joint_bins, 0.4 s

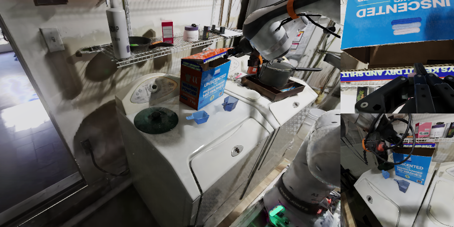R joints 13 -26 -33 -146 34 175 -54, 538 -222 311, 80 -5 -59, 6 100 -1, 0. Camera 13 518 566, 65 -48 -58, -59 -81 1

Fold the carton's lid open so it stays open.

127 128 129 128 126 127 130 1
